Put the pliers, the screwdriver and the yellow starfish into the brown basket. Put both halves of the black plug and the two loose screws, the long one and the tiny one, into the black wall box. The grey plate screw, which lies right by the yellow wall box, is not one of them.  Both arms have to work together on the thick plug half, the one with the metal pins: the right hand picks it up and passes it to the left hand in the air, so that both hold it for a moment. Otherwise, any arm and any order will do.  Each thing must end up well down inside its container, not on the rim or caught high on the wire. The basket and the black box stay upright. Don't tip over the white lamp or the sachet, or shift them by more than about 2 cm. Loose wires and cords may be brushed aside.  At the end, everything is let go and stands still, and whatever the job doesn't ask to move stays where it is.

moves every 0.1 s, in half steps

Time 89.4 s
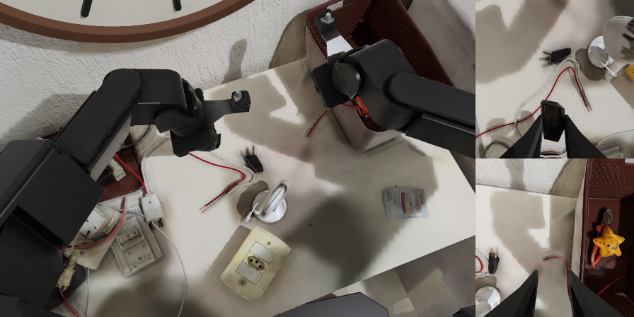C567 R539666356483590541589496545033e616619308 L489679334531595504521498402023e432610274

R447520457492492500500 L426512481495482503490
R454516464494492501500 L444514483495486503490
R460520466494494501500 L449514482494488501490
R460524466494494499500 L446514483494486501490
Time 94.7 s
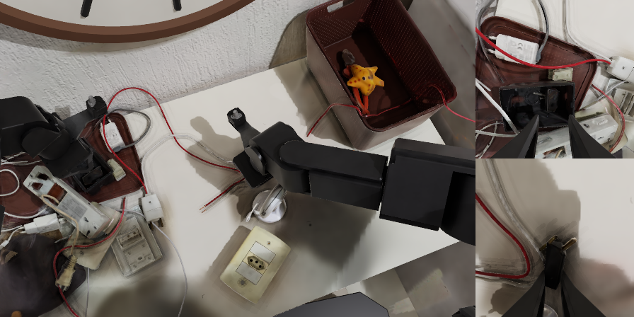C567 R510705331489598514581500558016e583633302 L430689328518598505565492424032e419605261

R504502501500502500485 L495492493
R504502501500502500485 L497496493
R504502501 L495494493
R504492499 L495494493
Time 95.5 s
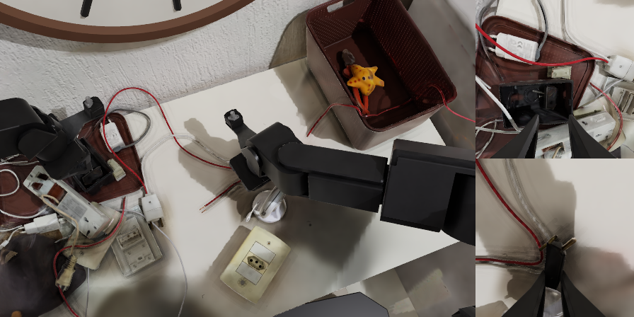C567 R509701327489599511582503557016e584633302 L430688327519598506565492425032e418605259

R513466519506498501490
R518468524506500499490
R516468522506500499490
R512470521506500499490
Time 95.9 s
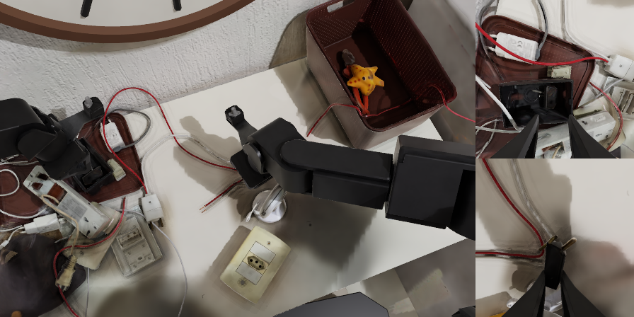C567 R509698327489599511582503557016e585632303 L430688327519598506565492425032e418605259

R510470520506498499490
R512472521506498499490
R514470521508500500490
R516478522506500499490
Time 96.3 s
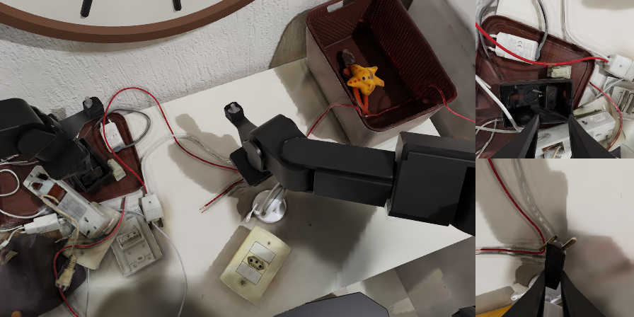C567 R509695327489599511582503557016e585631304 L430688327519598506565492425032e418605259

R515484519
R515486519
R515488519
R513488519
R513488519
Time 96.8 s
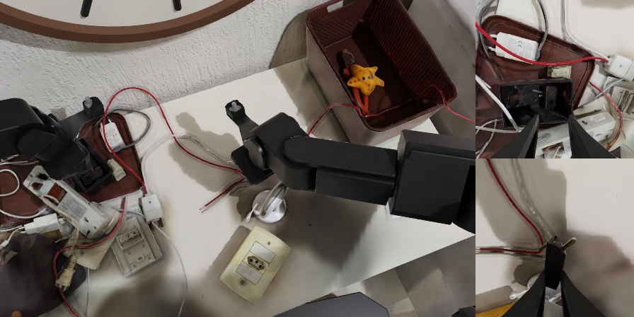C567 R510694328489599512582502557016e586630304 L430688327519598506565492425032e418605259

R509490514
R505494507
hold
hold
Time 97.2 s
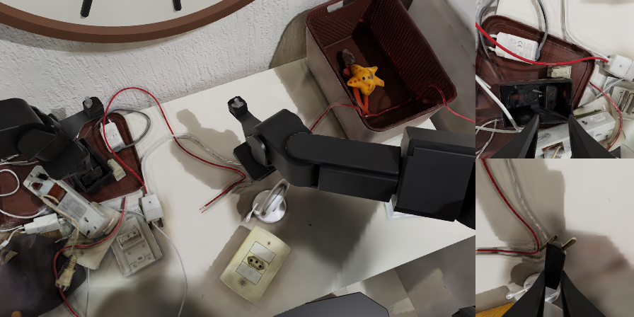C567 R511693329489598513582501557016e587630305 L430688327519598506565492425032e418605259

hold
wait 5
R503488495501498504490 L526484503495490495510
R504476491500494510490 L550466506492478490510
R504476491498494512490 L552468506496486491506
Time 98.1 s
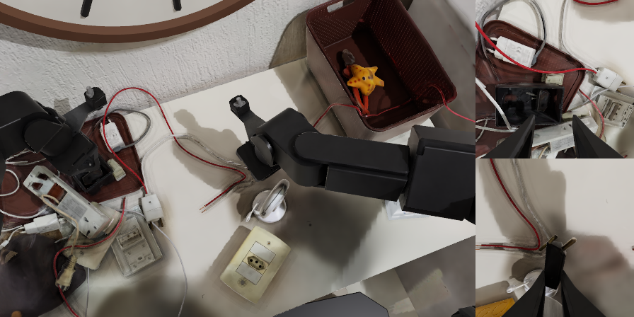C567 R512691329486598514580503560016e590629305 L435684328523597504573485433041e418606257

R504476489497496514490 L556466505498488489500
R500474482495496515490 L558460508496480489500
R500476480493496513490 L558460506496484491500
R502480478493496513490 L564460507498484489500
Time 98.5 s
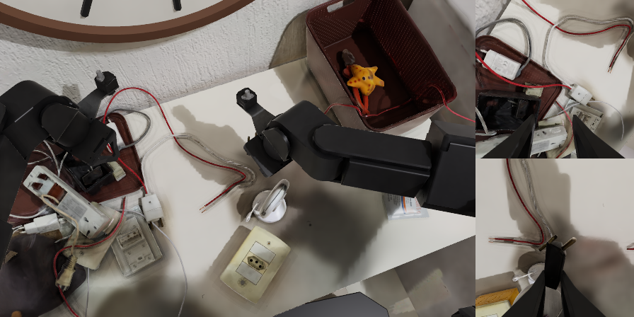C567 R512685328477596513577510563016e596629305 L445677329529595504581477447041e417608254

R503480476495494515490 L568458508498480487500
R504482478495496513490 L562462504498484487500
R506482479493496513490 L563460502498484487500
R501476476493494515490 L565458503498480487500e496496497
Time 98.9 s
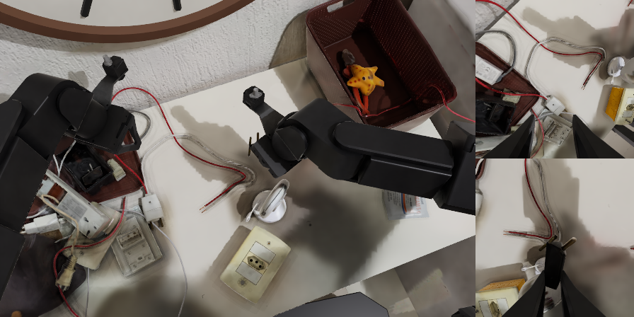C567 R513680326468594510573517566016e602629304 L457669330537592507587468463041e417610252

R504480480493496513490 L565464501500486488500e496490501
R504482480493494513490 L558466493498486489500
R504480478495494515490 L561462492499480485500
R504486480495496513490 L554466495502488488500
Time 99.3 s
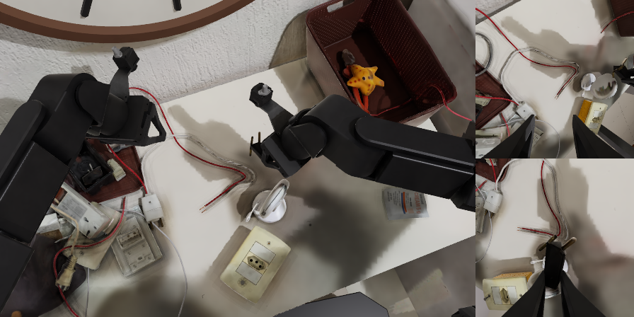C567 R514675324460591507567524570016e608628303 L468663329544589511588459477041e417610251

R506488479493496513490 L556472485501484486500
R504484478493494515490 L561468482500474482500e499510485
R505488485494496511490 L555474482501488486500e498504491
R507492485494496511490 L548476475502488490500
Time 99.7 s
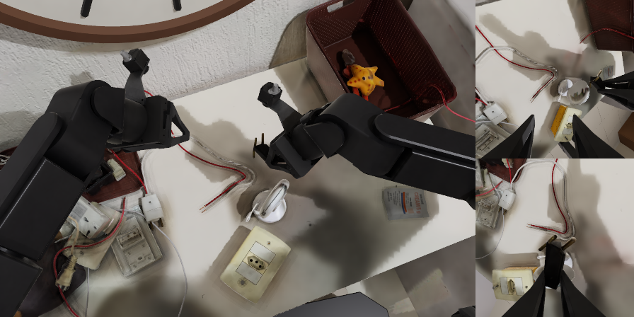C567 R515671322452588503562531572016e613628301 L477657327551584519586450491041e417613248

R502488478493492517490 L551478471501474484500
R507490477492494519490 L567478450502476478500
R510492480493494517490 L568476448503476476500
R509496477493494517490 L567476450505476475500
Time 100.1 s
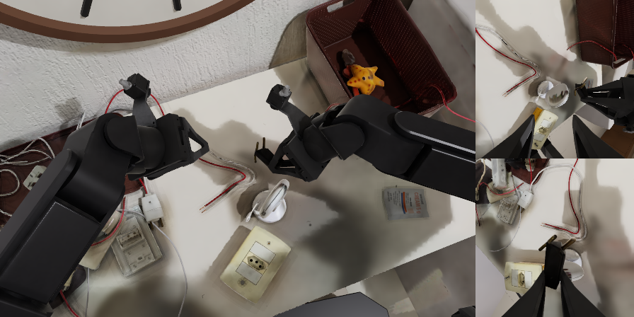C567 R515669318442581497552540575016e618629299 L486655318557576531578438511041e418619239

R506496479493494517490 L569478451507476475500
R508500479491492516490 L577484452507476475500
R507502483493494515490 L583486462509478475500
R510508492494500509490 L566486475508488481500e551560467
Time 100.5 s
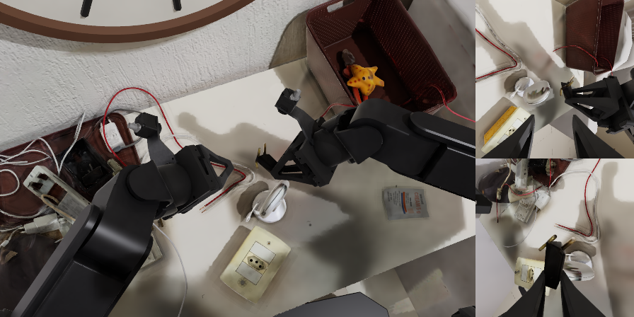C567 R516667315433574491542547578016e623629296 L496654310559567544565428522041e424630229

R508508491493500507490 L552498494504496489500e542544492
R505508493493500505490 L538508516505496495500
R505510497495502505490 L535514519503498495500
R507512495495502503490 L532518515
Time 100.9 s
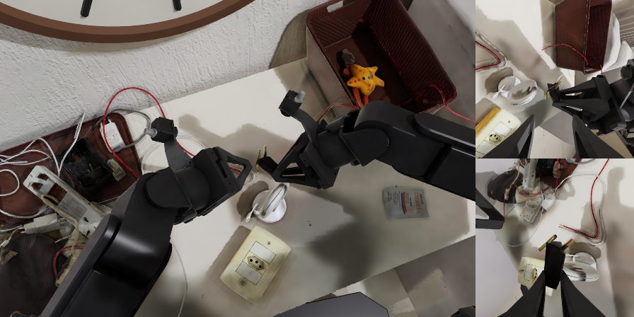C567 R516666314430571490538549579016e624629295 L502653310562563548562424521041e429635228

R507514495494502501490 L526524511498498500500
R505510497493502503490 L527520507
R504510499493502503490 L527518507500498498500
R506512499494502501490 L525518509
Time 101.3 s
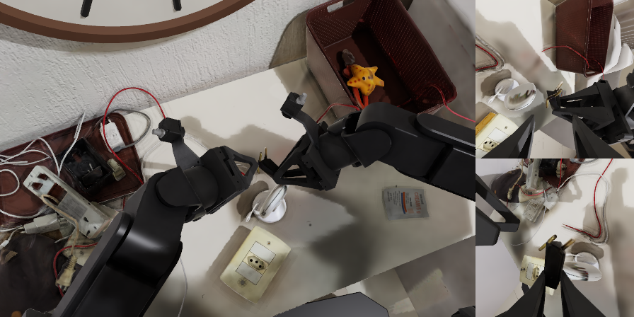C567 R516666313429569488535550579016e625629295 L504656312561562549561424522041e431637229

R506512499494502501490 L525520505
R506510499494502501490 L523518507
R504508499 L519512506
R502504500 L518510504
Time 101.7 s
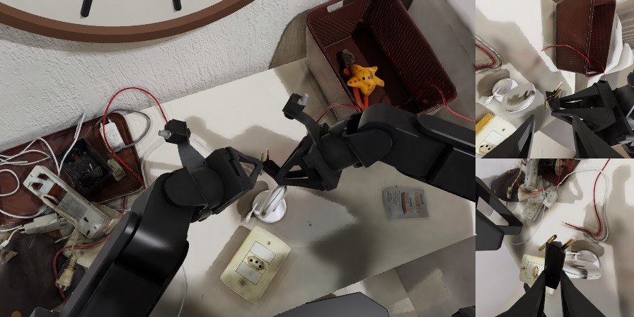C567 R517667313429569487536552577015e625630294 L506657313561562549561424522041e433638230

L515506505
L516506503
L516506503
L516506503
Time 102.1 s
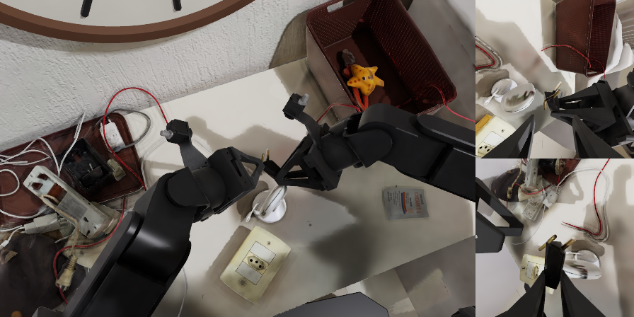C567 R517667313429569486536552577015e625630294 L507658313561562549561423522041e433638230

L510504502
L502502502
hold
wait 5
L509510508500498498500
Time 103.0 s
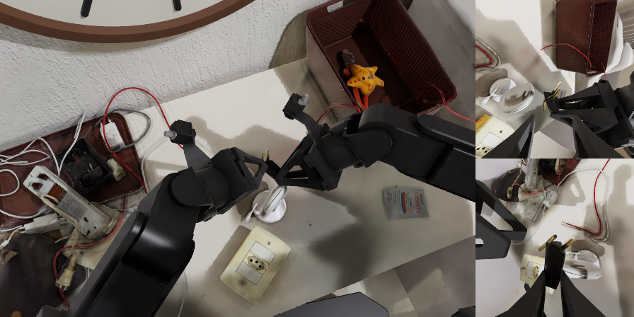C567 R517667313429569486536553577015e625630294 L508658313561562549560423522041e435639231

L518520514
L515520505
L511518504
L509514508
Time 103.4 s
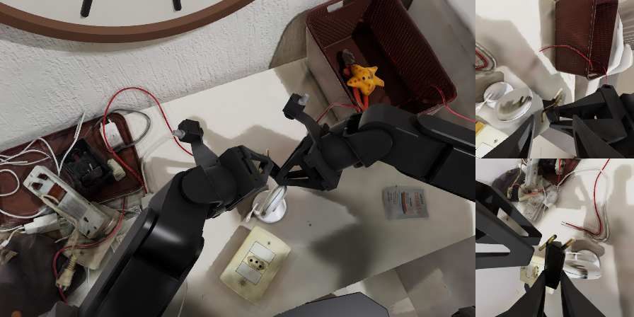C567 R517667313429569486536553577015e625630294 L510661315561562550560423522041e437641232

L513516507
L511510508
L507510507
L507508507
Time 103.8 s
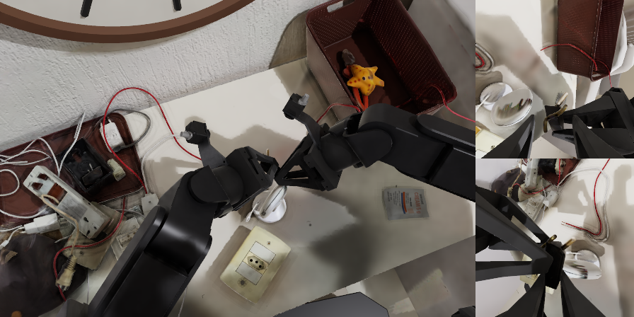C567 R517667313429569486536553577015e625630294 L513665316561562549560423523041e439642233

L505504505
L505502507
L504502509
L505500507500500500460
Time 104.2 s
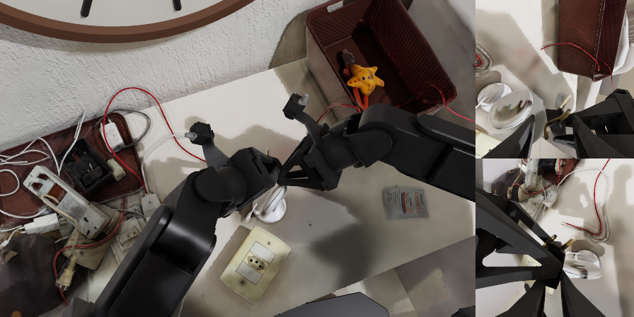C567 R517667313429569486536553577015e625630294 L514666316561562549559423524033e440643233

L501496506500500500460
L498492508502500500474
L495494507502500500481
L495494507502500500481
L495496507500500500481
L495496507
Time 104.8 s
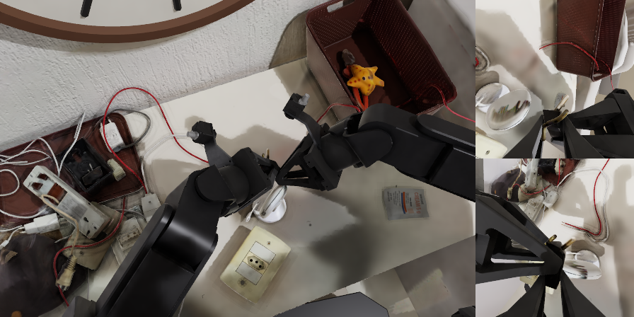C567 R517667313429569487536553577015e625630294 L515666317562562548559423523019e441643234

L495496505
L495498503
L495498503
L495498503
L495498503
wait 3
R500498498500500500526
R500498498500500500526
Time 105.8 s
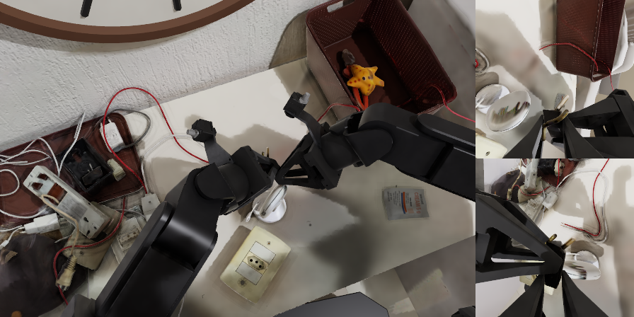C567 R517667313428569487536553577018e625630294 L515666317562562548559423523019e441643234

R500500498500500500521
L503498495
L503500495
L503500495
L503500495
L503500495
hold
R506496501
R508492502
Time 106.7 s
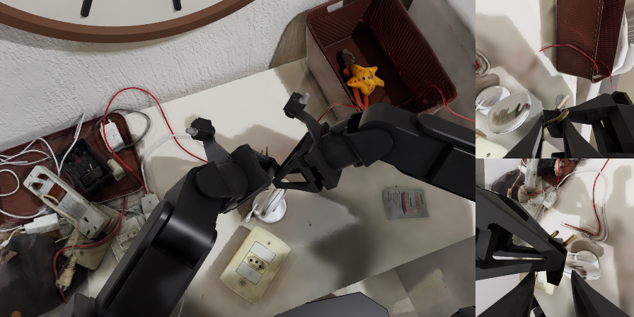C567 R517667313428569487536553577039e625630294 L514666318562562549560423523019e440643234

R514488503
R516484503
R517484506 L470502506498494510490
R515482507 L440504514498490520490
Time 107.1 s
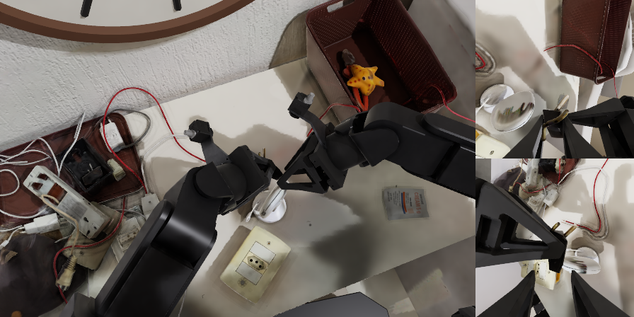C567 R519666312429569486536553577039e627629294 L512668317559565548561425526019e440642235

R513482509 L439498518502492521490
R515482509502502502540 L430492523502492521490
R515482509502502502540 L428492522500490522490
R516482509502502500540 L418494522497490524490
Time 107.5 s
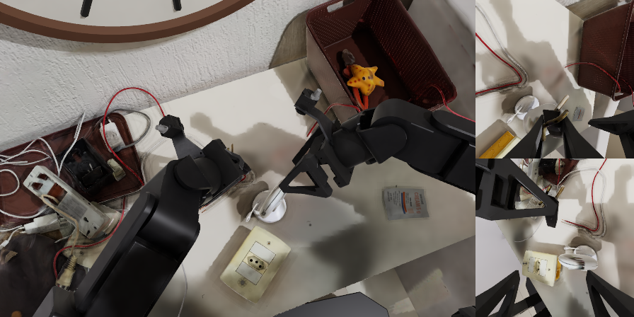C567 R521664313429569486536553577079e629628293 L498669321545573551568435533019e435638236

R511486506502500500527 L448492516499496516490
R509484506502500500515 L446498516499494516490
R513482509 L436506512492492519490
R515478509 L415504516491490523490
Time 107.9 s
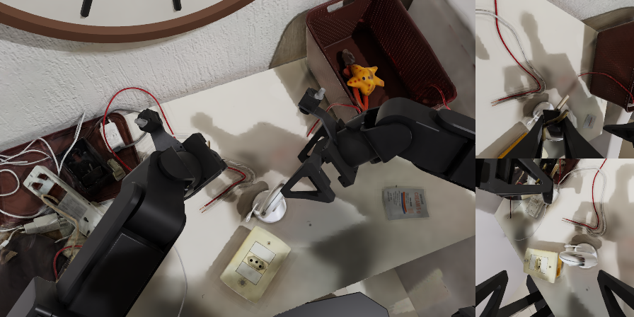C567 R522663313429569485536553577099e630627293 L489669322536579549573443539019e431634238

R512484511 L437498518497494516490
R510482510 L440502512495494515490e484482507
R512480511 L431510511490492518490e484478511
R516476511 L415508516490488518490
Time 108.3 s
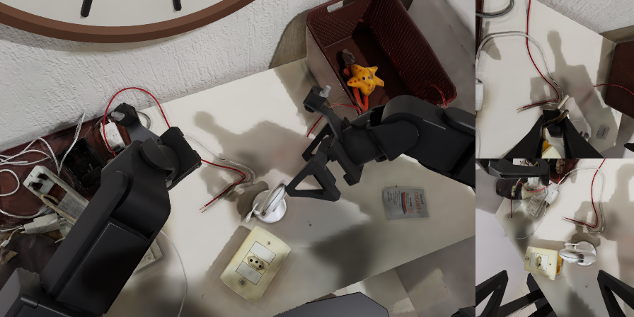C567 R524662313429569485536554576099e632627293 L478670324526585546575452545019e428631240

R512480513 L434500515495492515490
R510480512 L434502511493492515490
R510478512 L429508508487490516490
R514474513 L407506514487488522490
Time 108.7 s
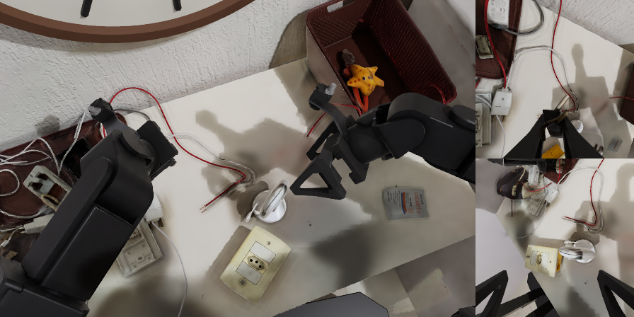C567 R526661313429569485536554576099e633626293 L466672325516590541576463553019e424626242

R512478513 L432500515493492517490
R512478513 L437504510491492515490
R512476513 L429510508489492516490
R513474515 L406508512488488520490
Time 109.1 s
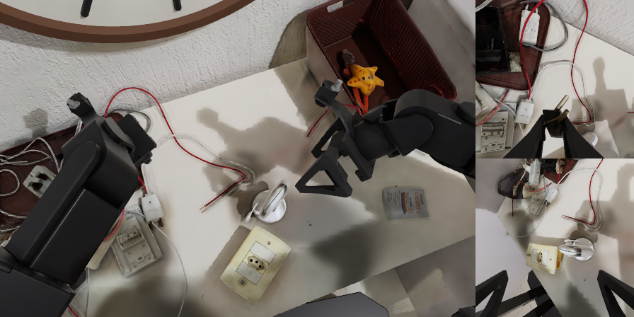C567 R527659313429569485536554576099e635624292 L455674327506594535576473559019e422621246

R509478514 L427502510491490515490
R510480512 L433506509491492513490
R512478511 L429514508487492514490
R516474513 L408516510486488520490
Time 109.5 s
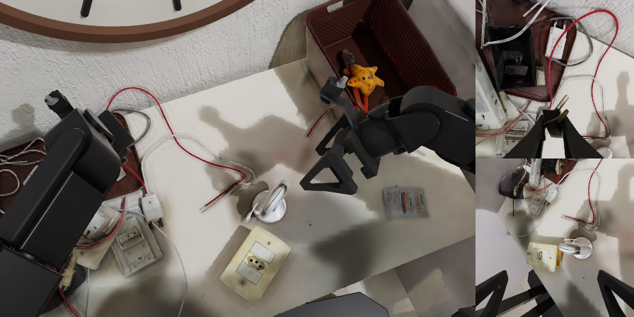C567 R529657314429569485536554576099e636623292 L444677328498596527575483564019e420617249

R512478513 L429504510493492515490e496486511
R510478512 L437516508492492511490e500494510
R510476510 L438534506488490508490
R514474513 L427540510485488511490
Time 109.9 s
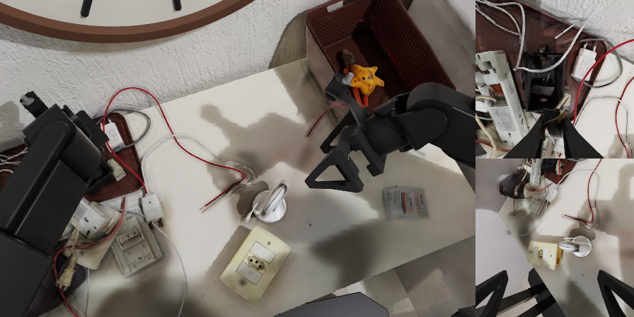C567 R530656314429569485536554576099e637622292 L431682328489597520572494569019e420616251

R516474513 L452540517490494508490
R514476513 L482544517494498501490
R512478511 L496544511
R510478512 L492536509
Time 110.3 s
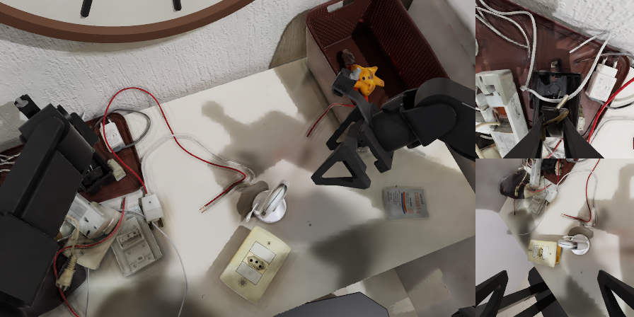C567 R532654314429569485536554576099e639621292 L426689330487598516571497570019e422616254

R506482509 L497522505
R508482510 L501520504496498499490
R508482510 L507520507
R510482510 L507518507
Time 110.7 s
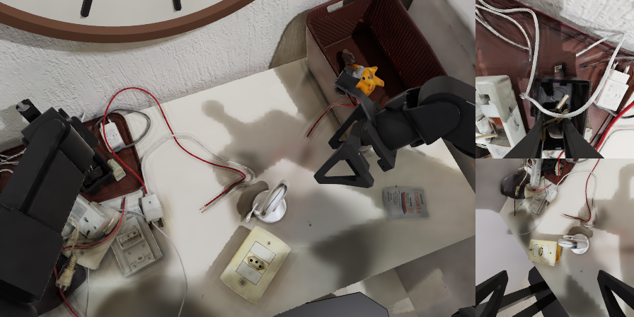C567 R533653314429569485536554576099e640621292 L424694331487598515570499571019e424618256

R510482512 L505516507
R508482510 L505516507498500498490
R508482510 L507516505
R508482510 L507514507
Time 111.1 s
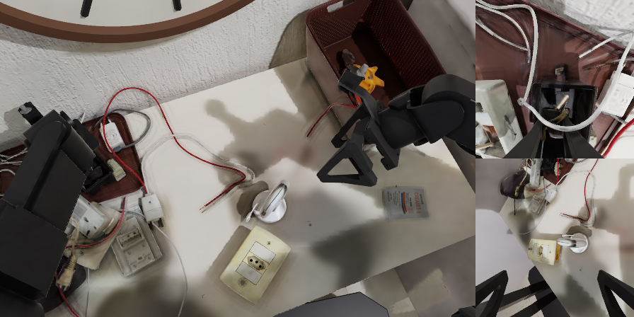C567 R534653315429569486537554576099e641620292 L423697331487598514571499571019e425619257

R508482510 L507508507
R506484509 L509504506
R504484509 L511500506
R502484509 L511500506
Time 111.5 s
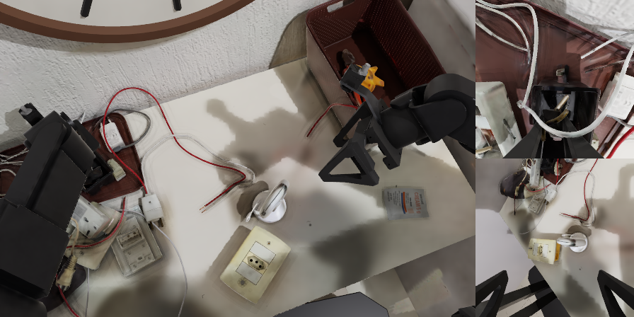C567 R535652315429569486537554576099e641619292 L423698331487598514570500571019e426619257

R502484509 L511500508
R503490507 L511500508
R502496502 L507498505
L501496506
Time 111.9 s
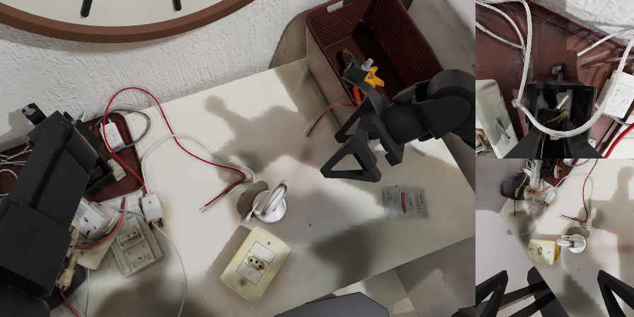C567 R535651316429569487537553577099e642619292 L424698331488598513571499571019e426619258

L499496504
L499496504
L501496504
L502496502
hold
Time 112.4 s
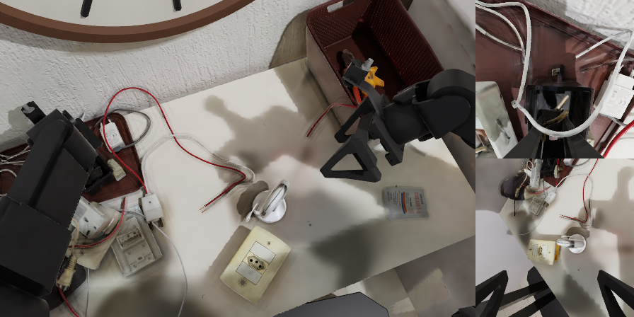C567 R535651316429569487536553577099e641619292 L424698332488598514571499571019e426619258

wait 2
L502500500500500498514
L502500500500500498510
L500500500500500500508
hold
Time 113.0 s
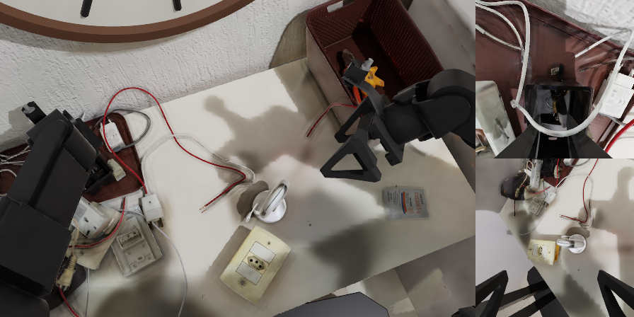C567 R535651316429569487536553577099e641619292 L425698332488598514571498571028e426619258

hold
hold
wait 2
L498476498
L498450498
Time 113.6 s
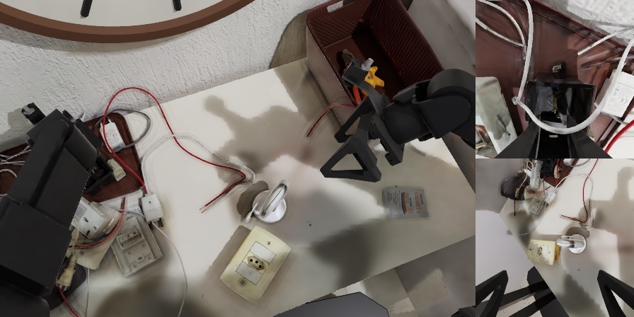C567 R535651316429569487536553577099e641619292 L426697331489599512570499572028e426618257

L502414500507504505540
L491390494510502510540
L502410472513504515540
L521438457516506520537
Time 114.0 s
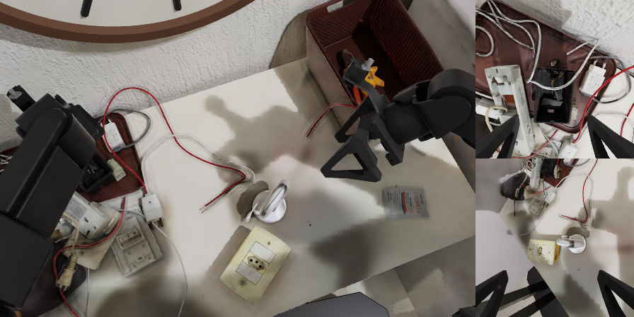C567 R535651316429569487537553577099e642619292 L427679330482596520568498573082e420614254

L540462445513508515525
L531490447505506507510
L515488458506504509500
L504482462507500514500
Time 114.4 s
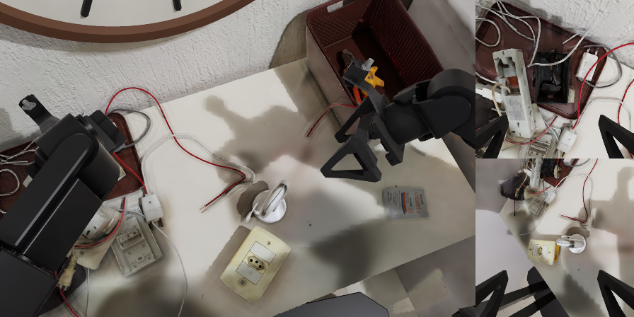C567 R535651316429569487537553577099e642619292 L434675323476593526570498572098e419616248

L511490455504502509500
L508494461502504509500e496512467
L501494465502502509500e498512471
L504502468
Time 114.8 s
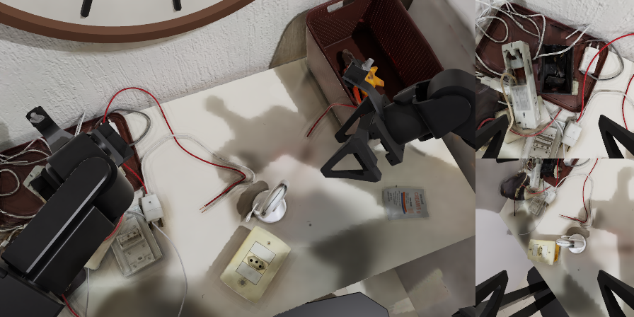C567 R535651316429569487537553577099e642619292 L437674318472591529571499571098e419618244

L503496476502500502500
L498492479
L499494475503500505500
L497494475503500507500
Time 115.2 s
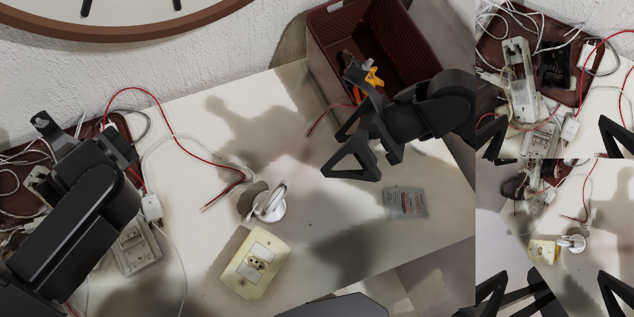C567 R535651316429569487537553577099e642619292 L439672316471590531571498571098e419619243

L495498476
L489498484
L485500485e497504483
L485500485e497504483
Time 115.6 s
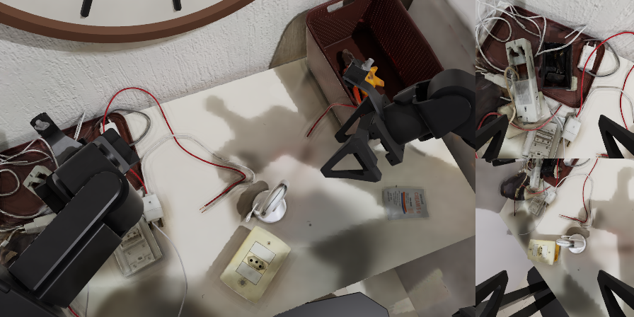C567 R535651316429569487537553577099e642619292 L439672315469589532571499571098e419620242

L493506484
L495498495
L494496501
L498498502
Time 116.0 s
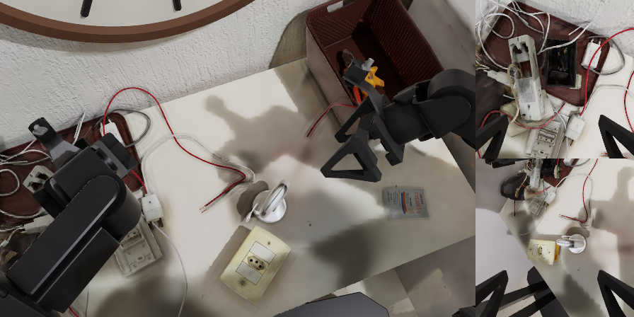C567 R535651316429569487537553577099e642619292 L438672314469590531571500571098e419620241

hold
hold
hold
hold
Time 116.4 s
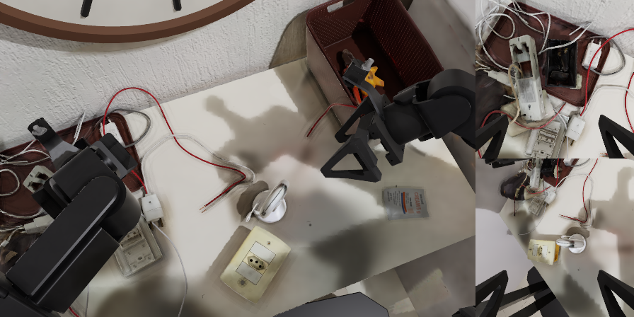C567 R535651316429569487537553577099e642619292 L438672314469590531571500571098e419620241

hold
hold
hold
hold
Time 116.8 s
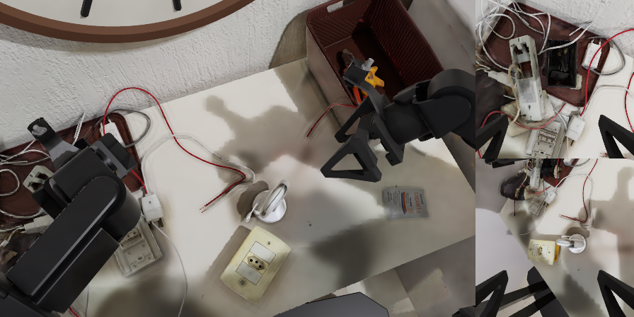C567 R535651316429569487537553577099e642619292 L438672314469590531571500571098e419620241

hold
hold
hold
hold
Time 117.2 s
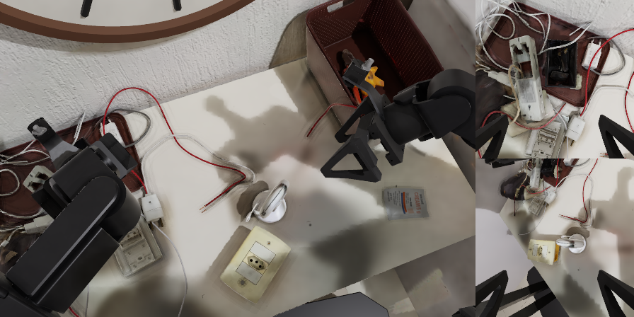C567 R535651316429569487537553577099e642619292 L438672314469590531571500571098e419620241

hold
hold
hold
